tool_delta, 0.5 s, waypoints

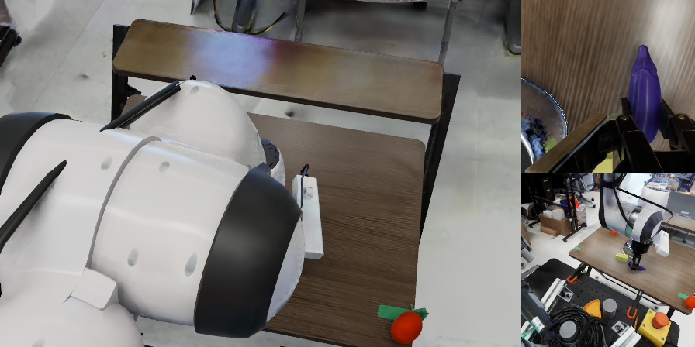R -9 956 439, 0 100 1, 4 1 -100, 27. Camera 975, 0 83 55, 100 0 0

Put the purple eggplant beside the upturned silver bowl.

R541444451499500478473
